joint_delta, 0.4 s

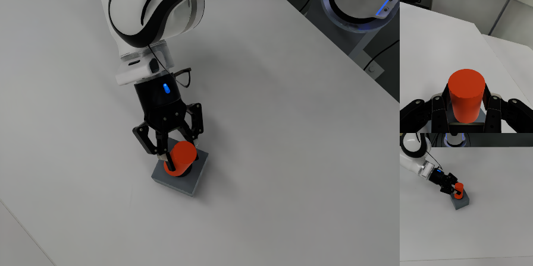R joints 7 21 -23 -111 83 105 -151, 665 59 141, 34 85 -39, 92 -21 34, 46. Camera 732 187 984, -15 -17 -97, -74 67 0

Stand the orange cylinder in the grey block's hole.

R499506503490506504486460
